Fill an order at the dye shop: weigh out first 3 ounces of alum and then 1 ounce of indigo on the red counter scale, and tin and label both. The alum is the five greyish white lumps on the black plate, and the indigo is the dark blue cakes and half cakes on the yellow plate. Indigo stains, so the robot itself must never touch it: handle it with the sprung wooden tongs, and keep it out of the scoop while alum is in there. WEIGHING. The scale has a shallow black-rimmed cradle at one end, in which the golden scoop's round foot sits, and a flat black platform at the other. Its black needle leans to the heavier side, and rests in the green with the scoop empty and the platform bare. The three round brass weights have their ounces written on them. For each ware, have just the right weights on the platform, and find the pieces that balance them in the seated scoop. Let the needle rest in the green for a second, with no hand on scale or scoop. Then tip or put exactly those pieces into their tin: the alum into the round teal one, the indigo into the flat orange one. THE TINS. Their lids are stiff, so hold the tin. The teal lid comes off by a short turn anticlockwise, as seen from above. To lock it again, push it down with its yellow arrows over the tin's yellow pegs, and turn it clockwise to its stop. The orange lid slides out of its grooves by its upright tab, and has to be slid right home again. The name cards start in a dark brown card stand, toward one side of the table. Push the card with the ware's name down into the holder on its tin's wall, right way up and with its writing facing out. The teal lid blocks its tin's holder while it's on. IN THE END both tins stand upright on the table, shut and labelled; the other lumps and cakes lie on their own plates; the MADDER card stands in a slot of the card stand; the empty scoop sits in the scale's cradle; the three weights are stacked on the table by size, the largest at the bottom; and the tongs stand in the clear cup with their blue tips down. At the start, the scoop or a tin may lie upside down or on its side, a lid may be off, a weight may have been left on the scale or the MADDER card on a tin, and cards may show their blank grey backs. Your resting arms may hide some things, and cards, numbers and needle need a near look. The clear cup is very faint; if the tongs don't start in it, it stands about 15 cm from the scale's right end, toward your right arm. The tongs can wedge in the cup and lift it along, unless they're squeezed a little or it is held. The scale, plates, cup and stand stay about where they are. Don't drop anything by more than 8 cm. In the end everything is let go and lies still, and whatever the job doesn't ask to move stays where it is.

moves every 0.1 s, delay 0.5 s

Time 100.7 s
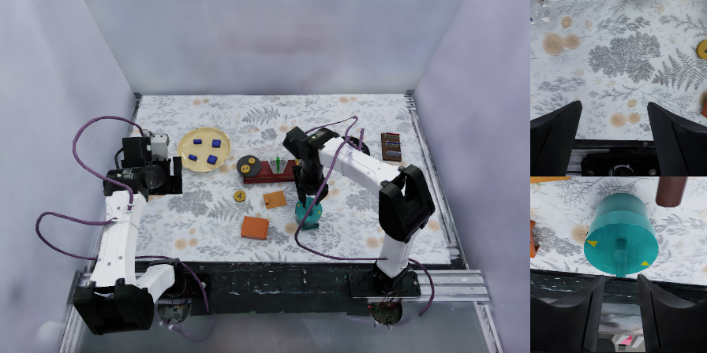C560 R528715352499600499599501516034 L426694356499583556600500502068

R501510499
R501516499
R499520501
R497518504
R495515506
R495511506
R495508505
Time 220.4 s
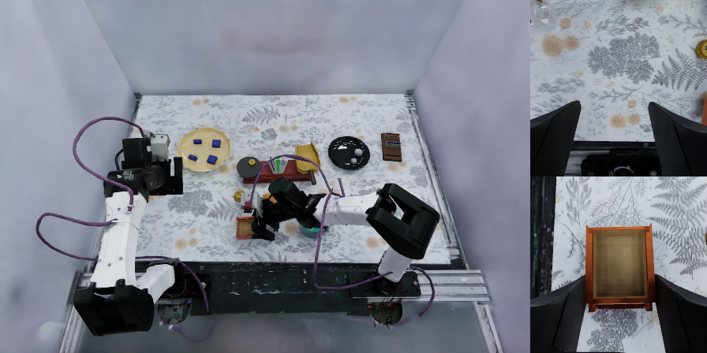C560 R484727336418557497499503600064 L426695356499582557600500501070

hold
hold
hold
hold
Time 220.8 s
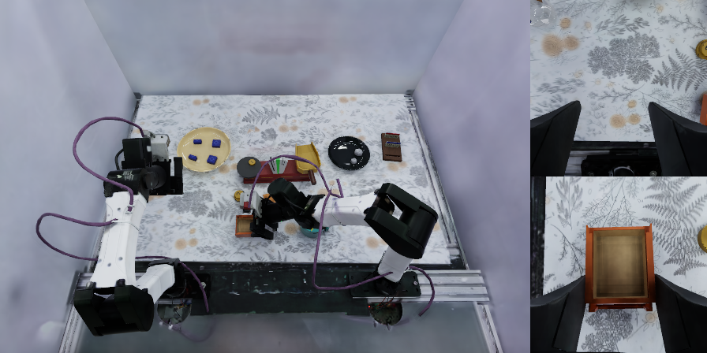C560 R483728337418558500501500600064 L426695356499582557600500501070

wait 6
R499504500
R500510500
R500516499
R500518499
R500515499
R502514498
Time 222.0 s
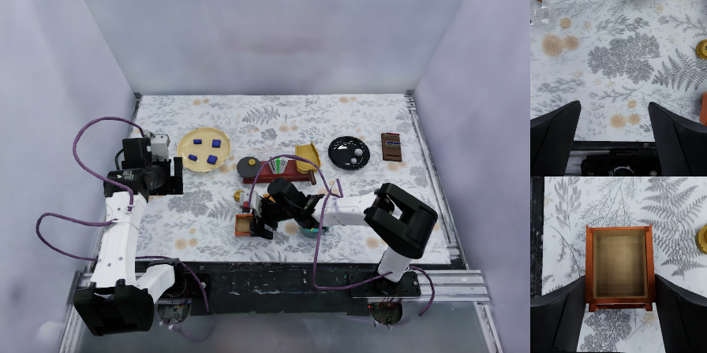C560 R483728338418557501501500600064 L426695356499582557600500501070

R504511497
R506509496
R506508495
R507507495
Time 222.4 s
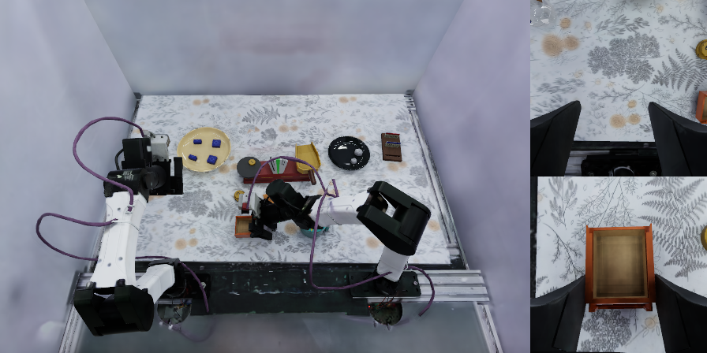C560 R482732338419558500501501600064 L426695356499582557600500501070

R507508495
R507508495
R506507495
R503504497
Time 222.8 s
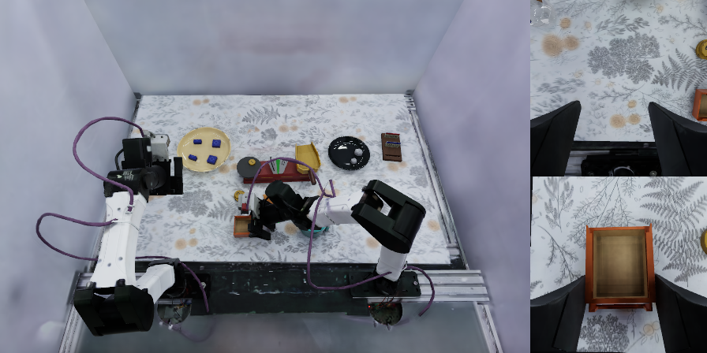C560 R481733339418557501501500600064 L426695356499582557600500501070

R502502498499500500514
R502502498499500500512
R502502498499500499511
R501501499
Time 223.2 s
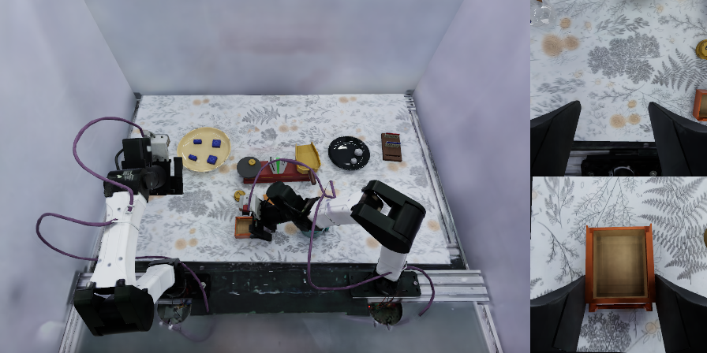C560 R483734338418557501501500600064 L426695356499582557600500501070

hold
hold
hold
hold
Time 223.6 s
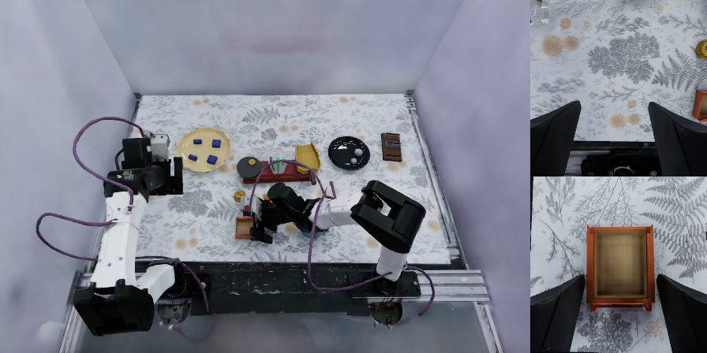C560 R483734337418557500500500600075 L426695356499582557600500501070

hold
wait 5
R499498501
R499498501
R494482505502500503500
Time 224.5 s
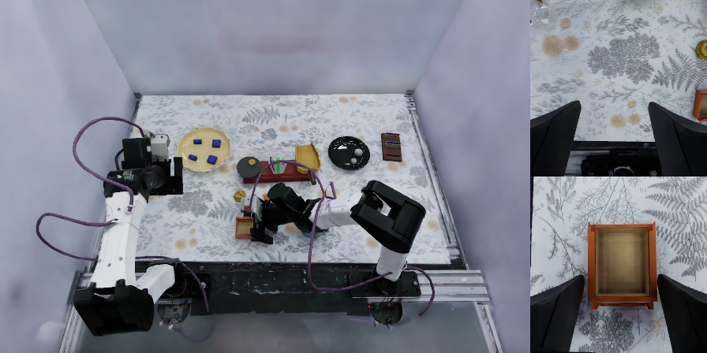C560 R483735337418557500500501600075 L426695356499582557600500501070

R488465509503500506500
R490453510503501506500
R492443511504501506500
R504434511502503504500
R514431511500505501500
R530436517498510499500
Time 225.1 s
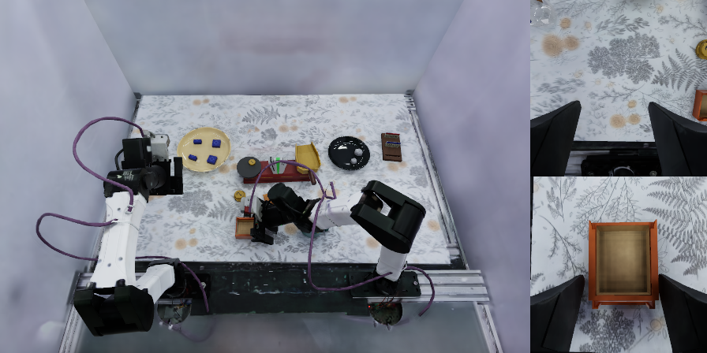C560 R483735337419558499500501600075 L426695356499582557600500501070

R543442525497515498500
R559467531494520495500
R568487534491523493500
R572502535490525492500
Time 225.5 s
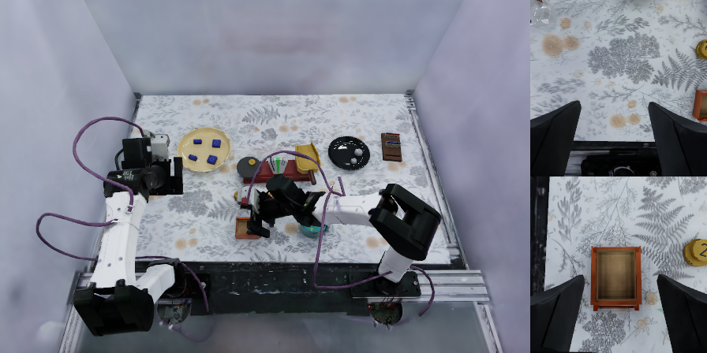C560 R481717339415553502501497600075 L426695356499582557600500501070

R573509535490526492500
R572509535491526493500
R571508536492526494500
R570505539494526495500
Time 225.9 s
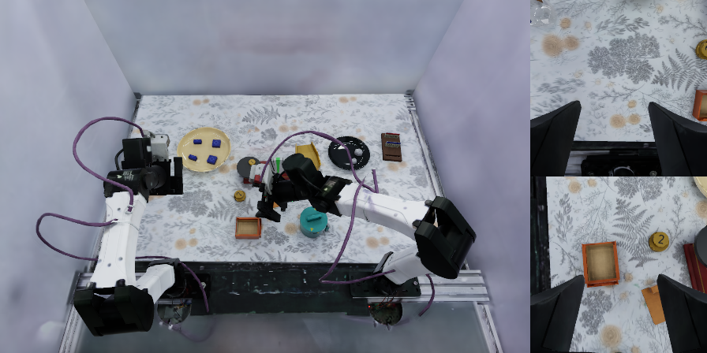C560 R494701348416553514516498599075 L426695356499582557600500501070

R568502540495526496500
R568503540495525496500
R567503541496525496500
R567503543496525496500
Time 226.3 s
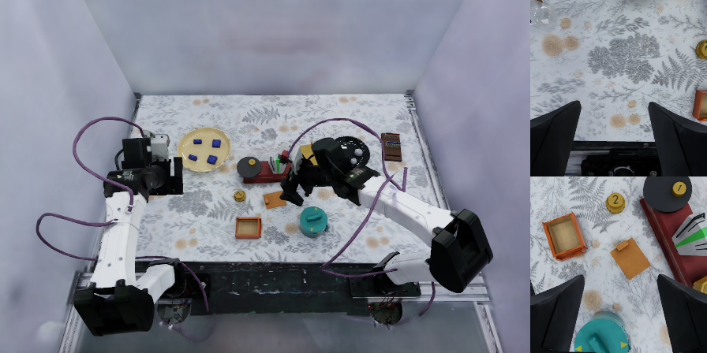C560 R514700361425558531540503592075 L426695356499582557600500501070

R566506544496525496500
R567510542496524496500
R568511542496525496500
R568510542497525496500
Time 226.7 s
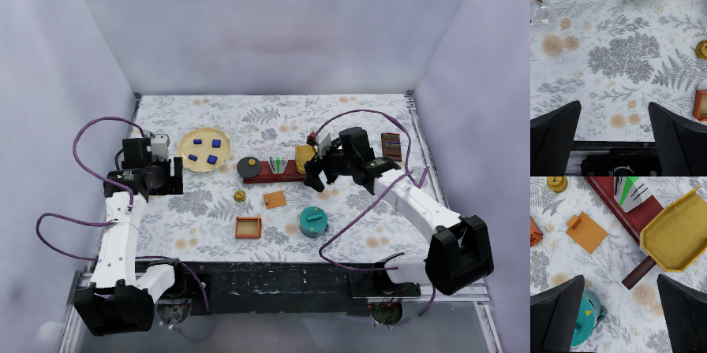C560 R534702373437563545562506578075 L426695356499582557600500501070

R568509543497525496500
R569509543497526496495
R570509544498526496495
R571509543498527496495
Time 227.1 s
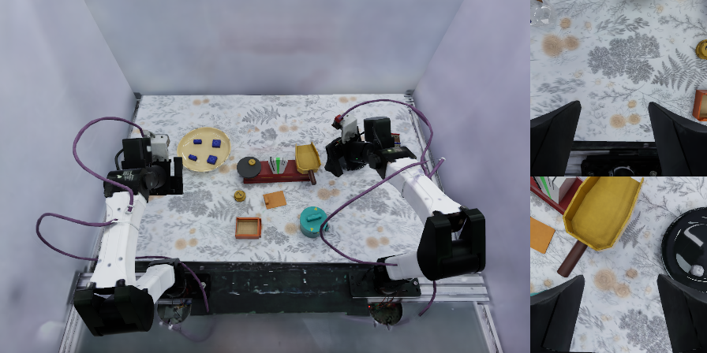C560 R553705386452567556579507560075 L426695356499582557600500501070

R571509543498527496500
R572508543499528496500
R572507543499528496500
R572508540499528496500
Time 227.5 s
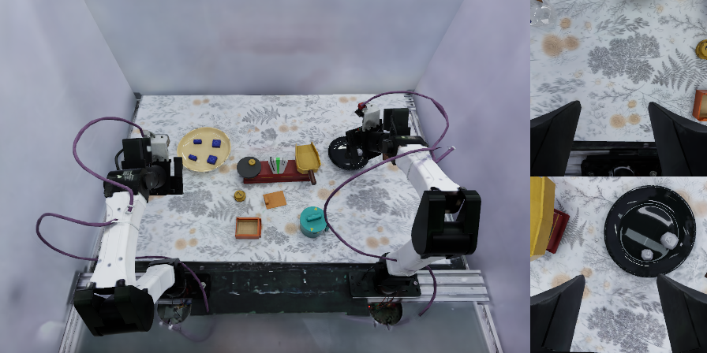C560 R572709399468572562591506540071 L426695356499582557600500501070

R572508539498528497500
R561513530498524497500
R551517522498521498500
R532526505496515499500
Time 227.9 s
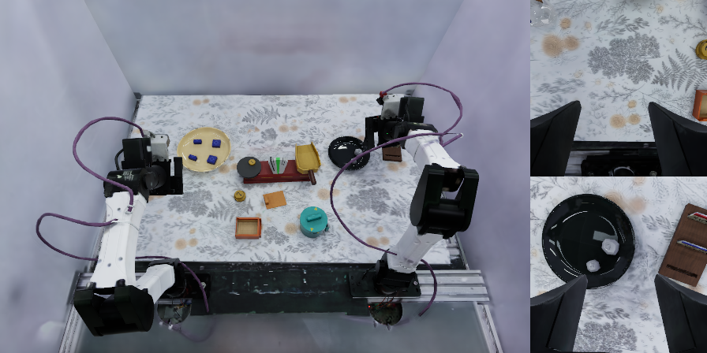C560 R590713411486575565598504518070 L426695356499582557600500501070

R519530496495510500500
R514520495497507499500
R512513496499506499500
R512510497499505499500
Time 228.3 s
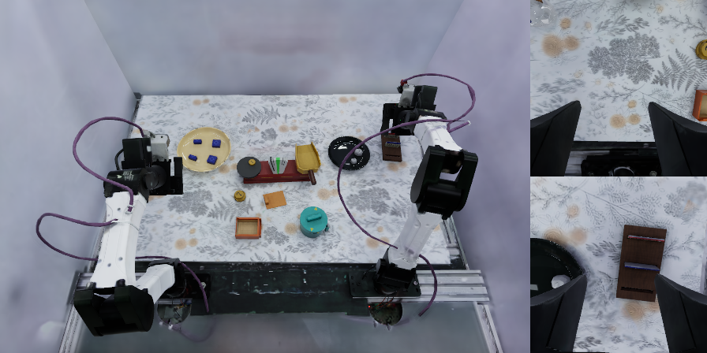C560 R607716423501576565600501497070 L426695356499582557600500501070

R511510497499505499500
R511510497499505499500
R511510497499505499500
R510509497499504500500
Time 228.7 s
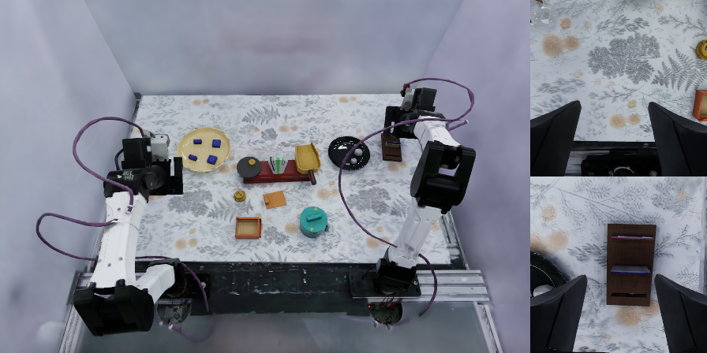C560 R609721423504578562600501492070 L426695356499582557600500501070

R508508497499503500500
R504504499
hold
R498498501
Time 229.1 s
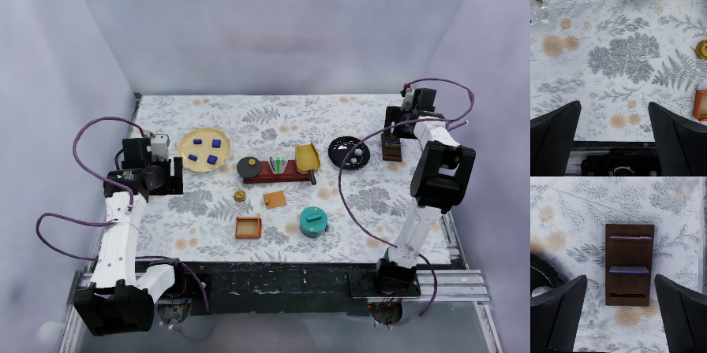C560 R610722423505578562600501491070 L426695356499582557600500501070

R498498501
R498499500
R498499500
R498499500
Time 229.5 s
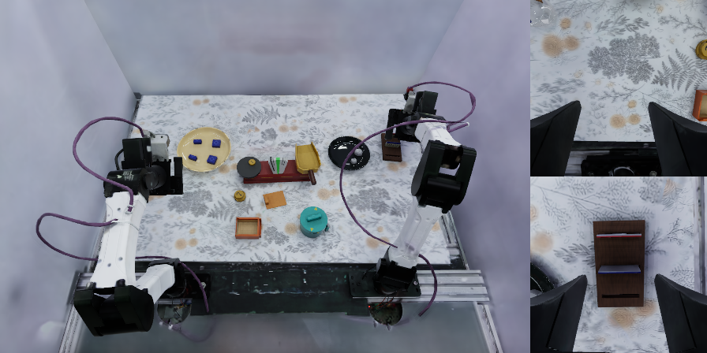C560 R612724422507579561599500488070 L426695356499582557600500501070

R498499500
hold
R499503499502500500500
R499508499503500500500
R500514499503500500500
R500513502504500499500
R501508506505500499500
R501508506504500499500
R501504506
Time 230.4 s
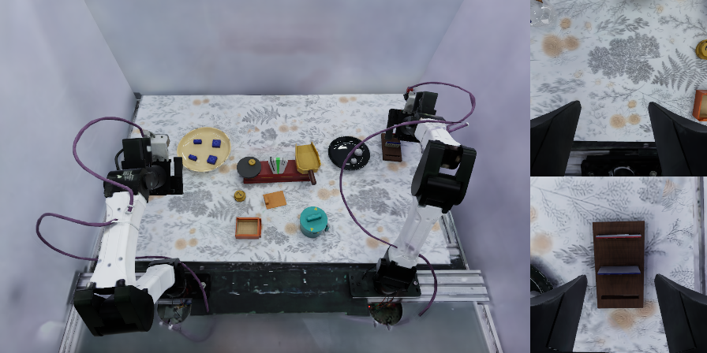C560 R612727421507579561599500487070 L426695356499582557600500501070

R501503505
R500503503
R501503501
R500503500
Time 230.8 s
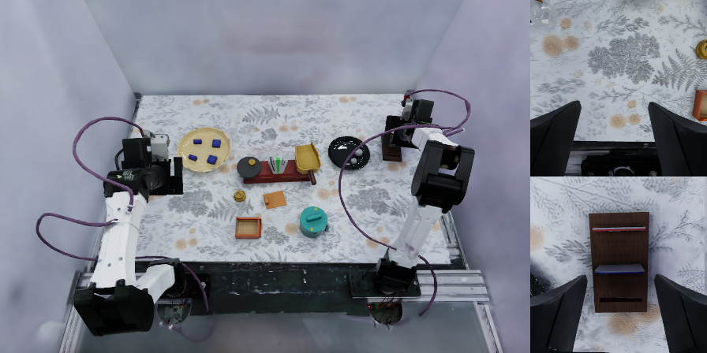C560 R612731420508578562599500487070 L426695356499582557600500501070

R500503500
R499502500
hold
R500500500500500500460
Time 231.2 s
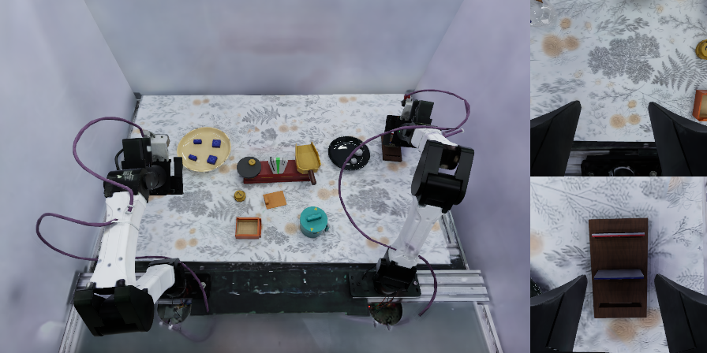C560 R612731422508577564599500487070 L426695356499582557600500501070

R501499500500500500460
R500499500500500500460
R500499500500500500460
R500499500500500500460
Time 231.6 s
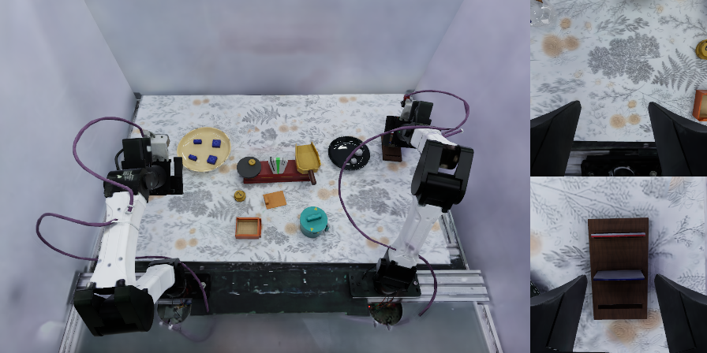C560 R612732421508577563599500487070 L426695356499582557600500501070

R500499500500500500460
R501493503501500500490
R502487506502500499490
R502484505
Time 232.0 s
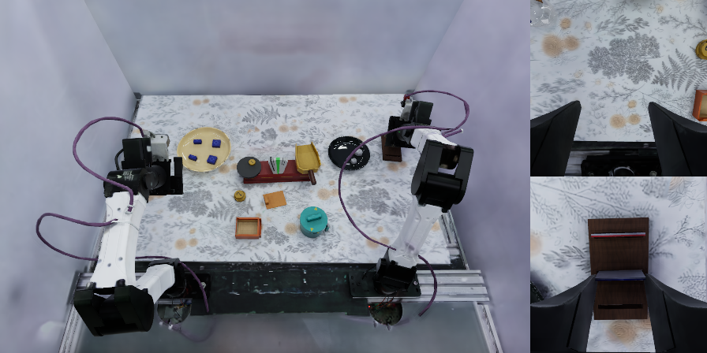C560 R612732421508577563599500487049 L426695356499582557600500501070

R502481505
R501483503501500500490
R500486500500500500490
R500487500
R500487501
R500487501
R500487500
R500487500
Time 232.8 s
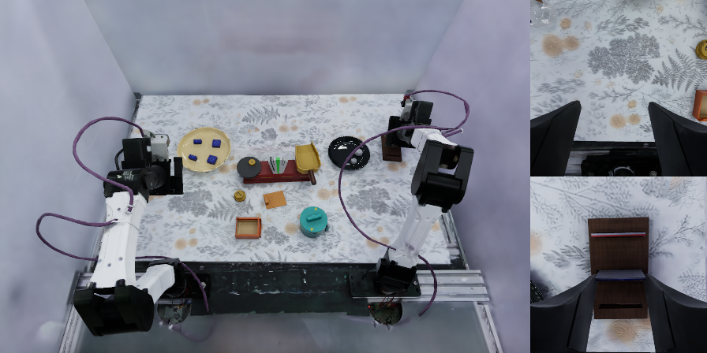C560 R612731421508577563599500487049 L426695356499582557600500501070

R501487500
R500487501
R500488501
R500489502
R501490502
R501491503
R501493503
